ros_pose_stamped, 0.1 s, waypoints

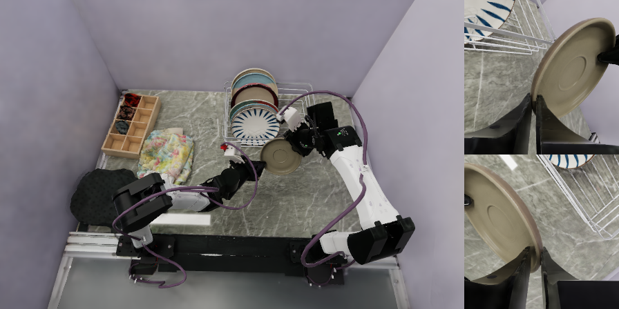R 310 -199 244, 48 35 -81, 76 -62 18, 14. L 279 -94 174, 81 -58 -8, -35 -60 72, 8. Camera -126 11 985, 47 0 -88, 3 -100 2
right_pose: {position: {x: 0.3104, y: -0.1992, z: 0.2436}, orientation: {x: -0.847, y: -0.431, z: -0.306, w: 0.051}}
right_gripper: {position: 0.0141}
left_pose: {position: {x: 0.2787, y: -0.0937, z: 0.1742}, orientation: {x: 0.733, y: 0.068, z: 0.513, w: 0.442}}
left_gripper: {position: 0.0081}

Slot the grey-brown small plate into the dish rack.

right_pose: {position: {x: 0.3150, y: -0.1976, z: 0.2469}, orientation: {x: -0.844, y: -0.429, z: -0.318, w: 0.047}}
right_gripper: {position: 0.0000}
left_pose: {position: {x: 0.2791, y: -0.0935, z: 0.1742}, orientation: {x: 0.733, y: 0.068, z: 0.513, w: 0.442}}
left_gripper: {position: 0.0000}
